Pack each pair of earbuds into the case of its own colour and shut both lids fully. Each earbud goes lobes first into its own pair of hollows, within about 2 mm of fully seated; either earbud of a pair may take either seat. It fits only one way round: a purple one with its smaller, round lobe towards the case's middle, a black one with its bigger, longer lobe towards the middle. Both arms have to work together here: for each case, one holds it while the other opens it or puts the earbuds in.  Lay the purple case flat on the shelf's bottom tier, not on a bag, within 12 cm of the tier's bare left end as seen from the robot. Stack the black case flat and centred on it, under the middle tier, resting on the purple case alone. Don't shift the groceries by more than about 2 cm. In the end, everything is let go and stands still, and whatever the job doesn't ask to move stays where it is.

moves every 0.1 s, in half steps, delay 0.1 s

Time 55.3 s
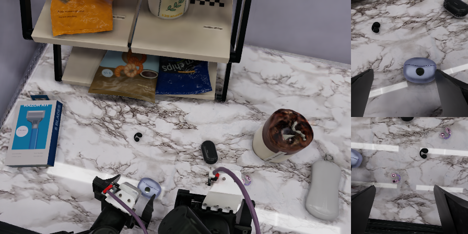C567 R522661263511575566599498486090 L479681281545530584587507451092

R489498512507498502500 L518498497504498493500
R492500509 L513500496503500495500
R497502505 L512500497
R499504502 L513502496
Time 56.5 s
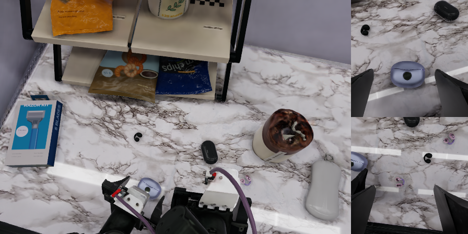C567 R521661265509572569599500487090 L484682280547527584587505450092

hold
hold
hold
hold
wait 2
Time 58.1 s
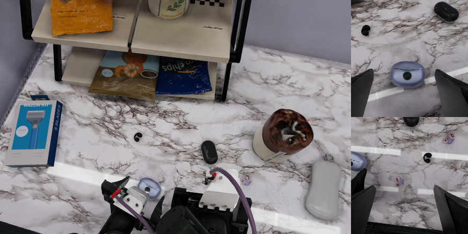C567 R521661265509572568599499487090 L484681280546527584587505451092

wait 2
L501516504500504500500
L505526505500508500500
L508528506500510500500
L514522506501510498500
L517508510502508493500
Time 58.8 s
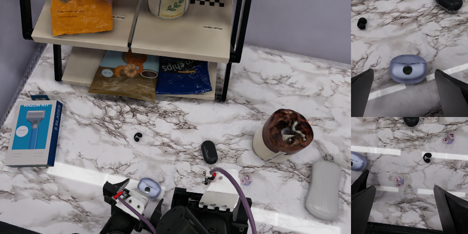C567 R521661265509572568599499487090 L483686279547530583586507449092

L518506512504506491500
L513508511502504493500
L512508511502504493500
L511502509502504493500
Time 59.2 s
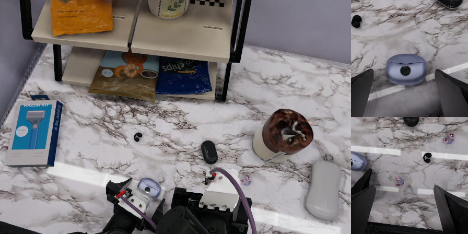C567 R521661265509572568599499487090 L484689280549529582585506448092

L510500507502504493500
L508502506503504495500
L506500507
L506500507
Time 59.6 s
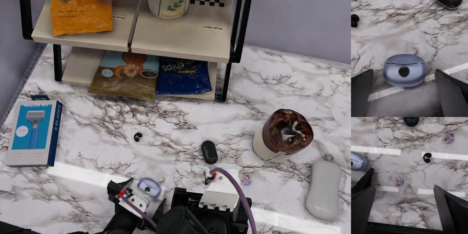C567 R521661265509572568599499487090 L485690280549528582585505447092

L506496507
L506494507
L504496507
L504498505
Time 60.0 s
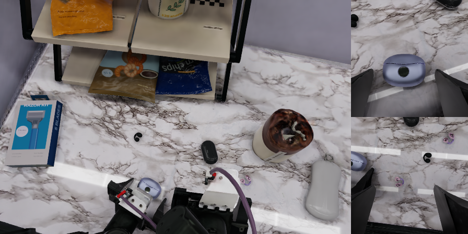C567 R521661265509572568599499487090 L485690280550528582585505447092

L504498505
hold
hold
hold
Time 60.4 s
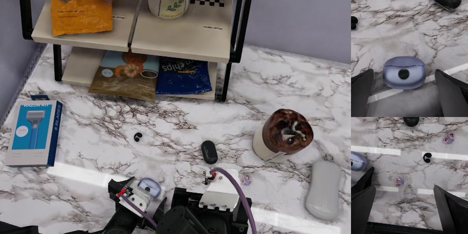C567 R521661265509572568599499487090 L485690281551527582584505446092

L500500500500500500460
L498502501500498500460
L498502501500498500460
L498502501500498500460
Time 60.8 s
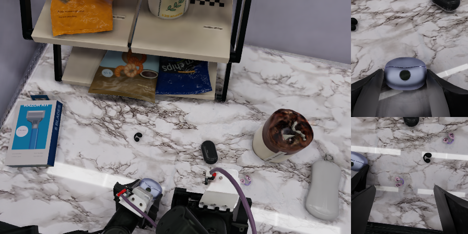C567 R521661265509572568599499487090 L486690281551527582584505446063

L498502499500498500460
L498502499500498500460
hold
hold
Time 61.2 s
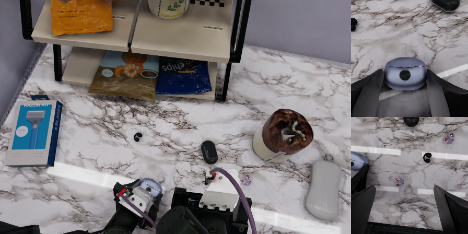C567 R521661265509572568599499487090 L486690281551526582584504446063

hold
hold
hold
hold
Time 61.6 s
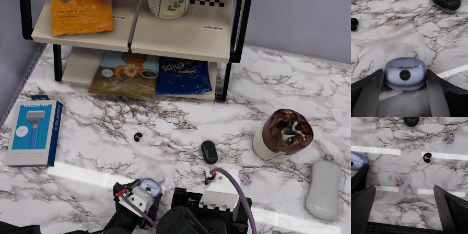C567 R521661265509572568599499487090 L486690281551526582584505447063

hold
hold
R491486498500486500460 L500484500
R483472499502470499460 L500468500
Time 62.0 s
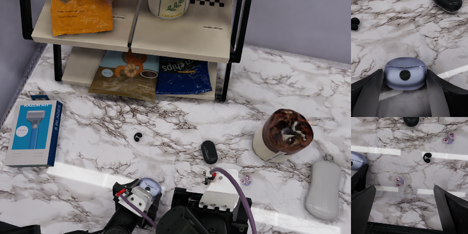C567 R521661265509573568599499487079 L485690281550526583585505447063

R475460499502456499460 L503444495502508499490
R469444501505448503460 L506426492503514497490
R464432504509444508460 L512420482509530495490
R460426507511442509468 L515428471512542499490
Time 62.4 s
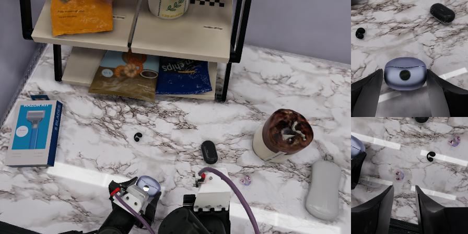C567 R519660263499575566600496506022 L485681281552523582584502446063

R460422511512442511489 L515438465515552500490
R458416514512442511500 L517440464516556498490
R456412515514440513500 L522436460515560494490
R455412511514440513500 L527434457516564491490
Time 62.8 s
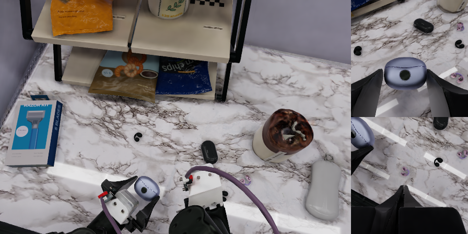C567 R515654263481576562595498531000 L486670278567515572573502432063

R458414506512438513500 L528434453516566491490
R459416503512438513500 L529436448516566489490
R463418500512438511500 L528438444516568489490
R464424498509438510500 L529434442515568487490
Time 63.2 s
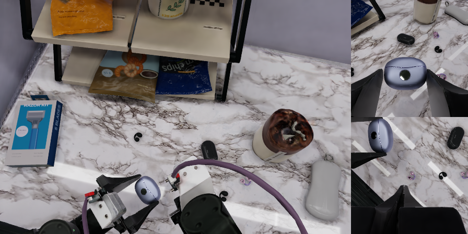C567 R510646265462574556584501555000 L487660275583506555555501417063

R463428496507438509500 L529428442514570484490
R462432496506438507500 L531416441513570480490
R463438494504438507500 L531400441514570475490
R466440489504436507500 L531384441514570469490
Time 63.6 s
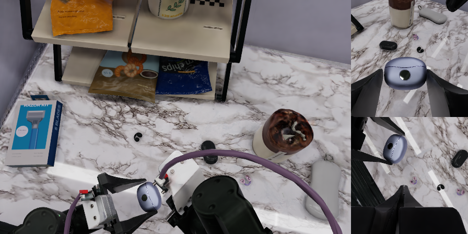C567 R505638266447572545566502575000 L489656270594502533533500406063

R467440486504436507500 L529378442514572467490
R467438486504436507500 L525378443513570465490
R467440485503436510500 L519398451513556471490
R470442482503438510500 L511416457516540477490
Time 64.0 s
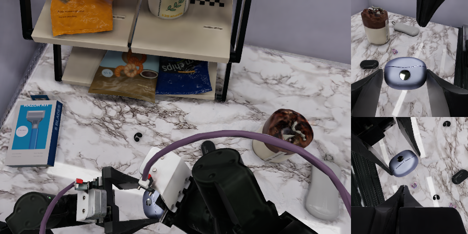C567 R500631266436571529544503590000 L493647266599492508508496400063

R471448479500438508500 L503432466517526481490
R473454477500438508500 L500442479517516485490
R479464477500452508500 L501448487515510487490
R487486477498466507500 L500452494515508487490
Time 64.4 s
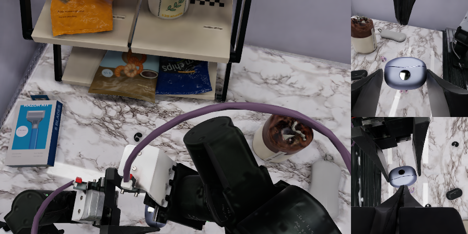C567 R494625267429570512519503598000 L494643262599488497497497400063

R493498475498478507500 L501458496513506488490
R491498484498486509500 L499472498509504493490
R488502489500488508500 L500490500
R487506491500490508500
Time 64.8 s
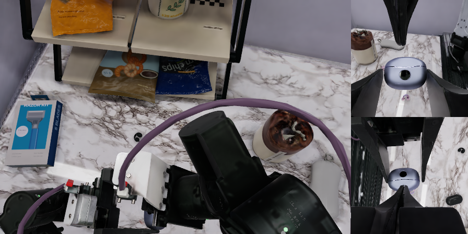C567 R493626265429570504510504599000 L494637261598482492493503400063

R484504494503490510500 L499506504
R483496499503492512500 L499508504
R485486500506492513500 L501508504
R485480500506494513500 L501508502
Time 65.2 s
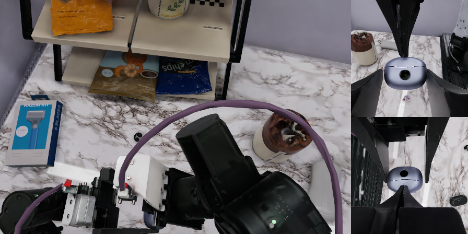C567 R493630265430571501509507599000 L494636262598482492493504400063

R487480499506494513500 L501508502
R487480498505494511500 L500508500
R489480497505494511500 L500506500
R491480496505494509500 L500504500
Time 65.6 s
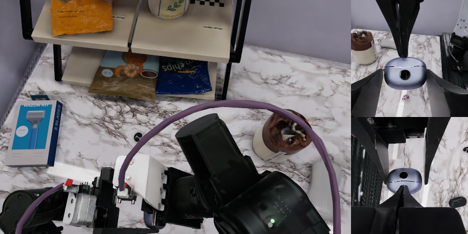C567 R493630265429570501508506600000 L494637262598483492493503400063

R493482498504496507500
R497484497504498505500
R499488498
R502488499
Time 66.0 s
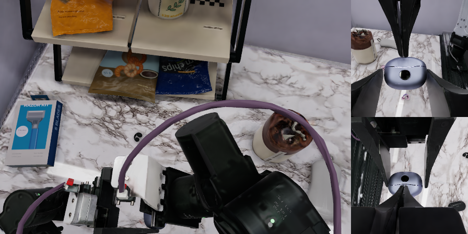C567 R491629265427568500505506600000 L494637262598483492493503400063

R502492499
R502496499
hold
hold
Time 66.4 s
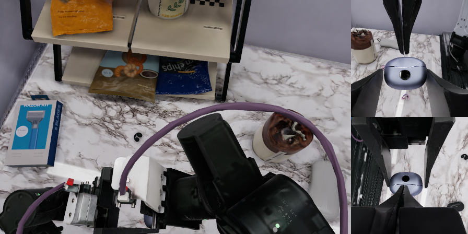C567 R491628264426567501505504600000 L494637262598483492493503400063

hold
R494506500
R487514498501502502500
R485520498
R486526496
R489520499
R496518501
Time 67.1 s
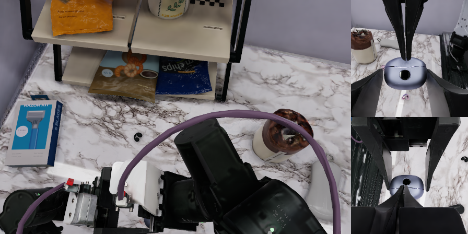C567 R490629264425566501504503600000 L494637262598483492493503400063

R502518499
R505520496
R508522498
R510520499
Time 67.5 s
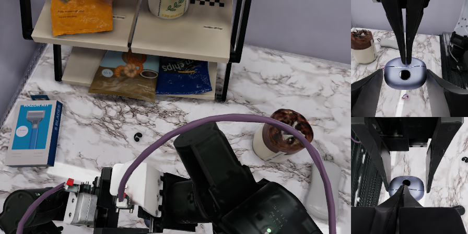C567 R490631264425566501504503600000 L494637262598483492493503400063

R511520501
R506518500
R506514500
R505512503
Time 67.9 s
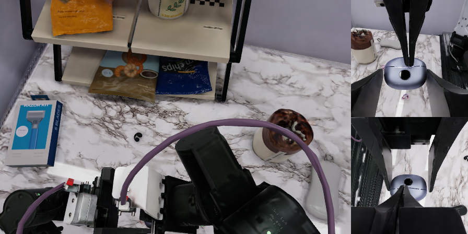C567 R490632263425566501504503600000 L494637262598483492493503400063

R505510503
R505510503
R505510503
R505510503
R504508501
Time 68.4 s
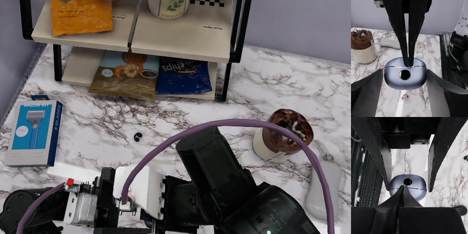C567 R490632263425566501505503600000 L494637262598483492493503400063

R504508501
R504508501
R504508501
R504508499
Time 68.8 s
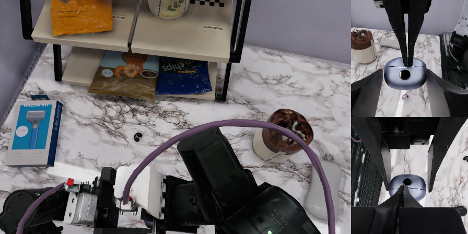C567 R490632263424565501505503600000 L494637262598483492493502400063

R504508499
R504508499
R504506499
R504506499
R504504499
R502504499
R502504499
R502504499
R502504499
R504504499
R502504499
R502504499
R502504499
hold
R506502498
R510500499
R514498498
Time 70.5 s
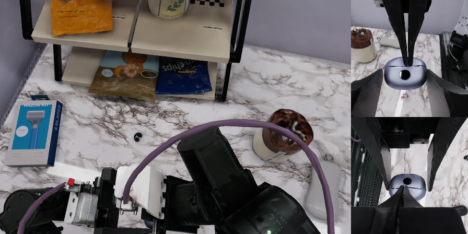C567 R491633263425566501505503600000 L494638262598484492493502400063

R518496499
R520494498 L500494500
R520492496 L500492500
R518486497 L500492500
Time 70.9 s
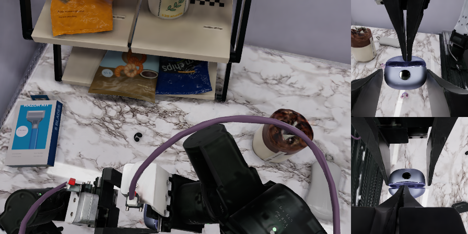C567 R493633263426567502507506600000 L494638262598484493493501400063

R515480496503494503500 L500492500
R513468496505492505500 L500492500
R510456497508492506500 L500494500
R518466499511490509500 L487500529498488501490
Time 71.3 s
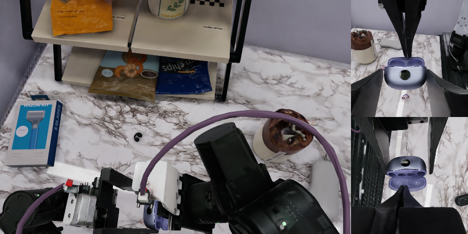C567 R498634263428570500509509599000 L494637261598482492493504400063

R530484502512488513500 L475510557495478504490
R537502500510486514500 L464514577495470504490
R527524492509484516540 L458516585493468504490
R507536490512480520540 L458516580493468504490
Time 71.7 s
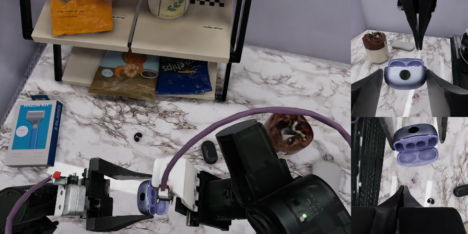C567 R506637264430571501510509599003 L490635269598480502504506400063

R493550491514478521540 L458520579491468505490
R485552506520478526520 L472520554491480507490
R482550518522478527517 L486522531491488505490
R479546523525480528509 L496522516491496505490
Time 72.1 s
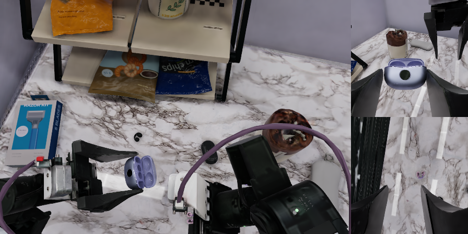C567 R511651260430571494506514599053 L484635279597480516518506402063

R480546524525480528500 L500522508491498505490
R478550525525480528500 L500520508491498505490
R480552524522480527500 L500520508491498505490
R480558526520480527500 L500520506491498505490
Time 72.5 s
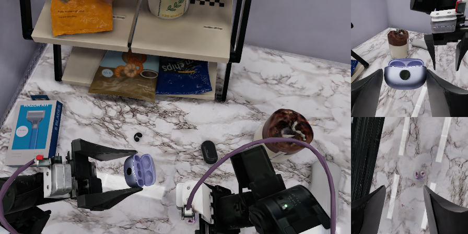C567 R513663260428569492501512599058 L484635280597480517518506402063

R480566526518480526500 L500518506491498505490
R480564524518482526500 L499514504493498504490
R477540523517484524500 L499510502493498504490
R476526524519486524500 L499508502
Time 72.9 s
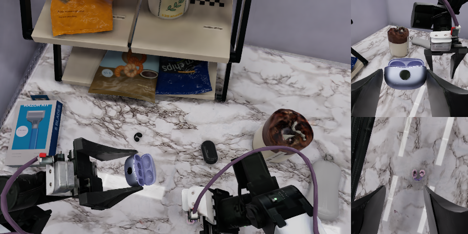C567 R515678260427567488495512599058 L484637281597482518519504402063

R474516526519486524500
R476520519515488523500
R478520517512488521500 L499494498
R477514515512490521500 L499494498
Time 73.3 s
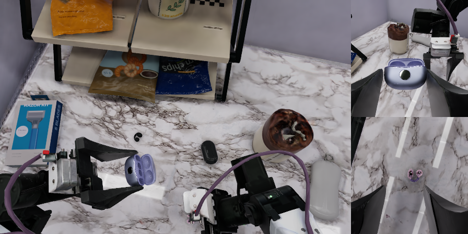C567 R515682261426566488493509599058 L484638281597484519520501402063

R477506515512490521500 L499494498
R477502515510490522500
R477502513510490520500
R476504511510492520500
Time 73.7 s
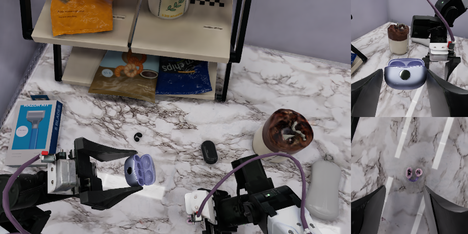C567 R515686261425565488491508599058 L483638281597483519520502402063

R476502511510492520500
R476496511510492520500
R477492513507492519500
R476488511507494519500
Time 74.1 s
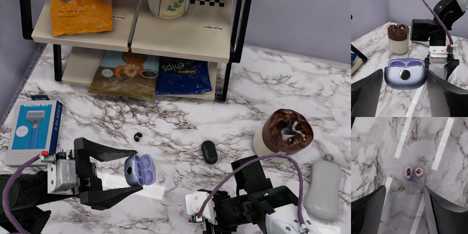C567 R515689261425565487489507599058 L483638281597483519520502402063

R474484512507494519500
R474482512507494519500
R474482512507494519500
R478484510507496517500
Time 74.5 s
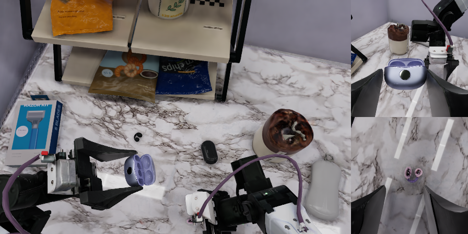C567 R515689262424564487489507599058 L483638281597483519520502402063

R482486509506496513500
R487488506505498509500
R492492502
R496496501
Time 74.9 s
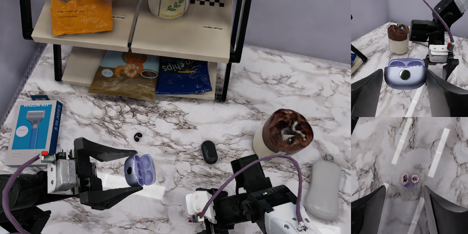C567 R513687263420559487487503599058 L483638281597483519520502402063

hold
hold
hold
R498504499499504498500
R496510499499506498500
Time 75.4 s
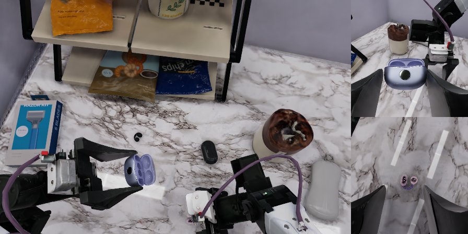C567 R512687263420558488487503599058 L483638281597483519520502402063

R496512499499506498500
R495516495498508499500
R494516493498508499500
R494514493497508497500
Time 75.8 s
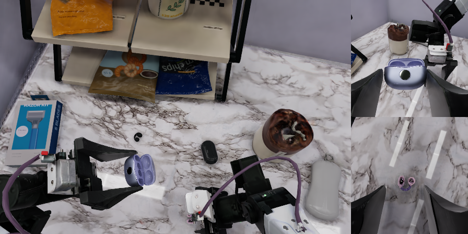C567 R512688264419558490489502599058 L483638281597483519520502402063

R496516495499508496500
R498516499499506496500
R499520498499506496500
R501520498
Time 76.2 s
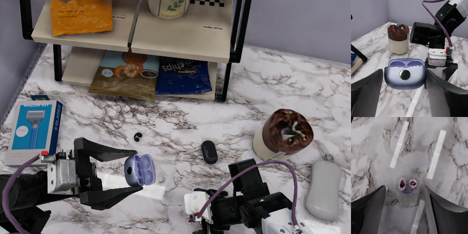C567 R511690263419557492491502600058 L483638281597483519520502402063

R501524496
R502526493
R503526495496502495500
R502526493496502495500
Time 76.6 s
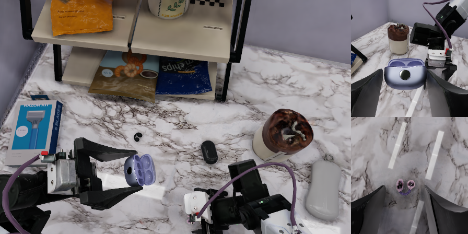C567 R510691264418557493492501600058 L483638281597483519520502402063

R504526493496502495500
R504524493496502495500
R504526491496502493500
R506528490494502493500
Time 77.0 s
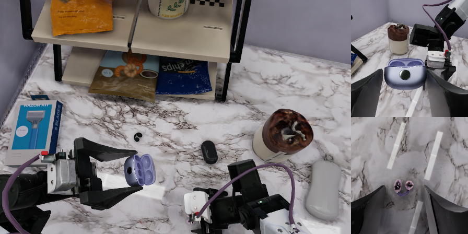C567 R510692265418557494492500600058 L483637281597483519520502402063

R505532488494502493500
R500500500500500500500
R500500500
hold
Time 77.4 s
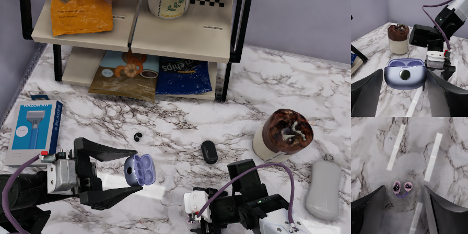C567 R510692265417556494492500600058 L483637281597483519520502402063

hold
R502502499499500498495
R502502499499500498495
R502502499499500498490
R502502499499500498490
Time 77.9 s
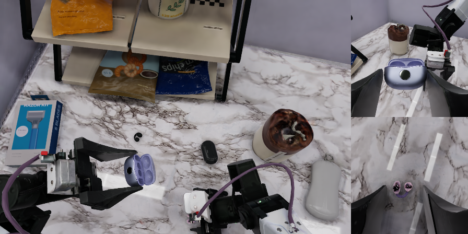C567 R510692265417556494492500600053 L483637281597483519520502402063

R502502499499500498490
R502502499499500498490
R502502499499500498490
R502502499499500498490
